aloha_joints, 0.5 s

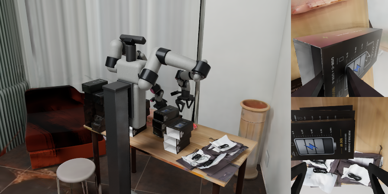R joints -53 74 -75 -141 -6 58 -57, 300 -190 277, -2 -1 -100, 100 -3 -2, 89. L joints -72 2 -131 -58 -131 -17 -4, 475 116 117, 47 -2 -88, 86 -23 46, 28. Camera -1144 -1067 969, 72 61 -34, 65 -76 0
[-1.261, 0.041, -2.295, -1.020, -2.293, -0.289, -0.061, 0.31, -0.928, 1.294, -1.302, -2.459, -0.101, 1.019, -0.992, 0.99]

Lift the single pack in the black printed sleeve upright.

[-1.333, 0.080, -2.280, -1.089, -2.286, -0.292, -0.187, 0.07, -0.930, 1.288, -1.303, -2.461, -0.100, 1.027, -0.994, 0.99]
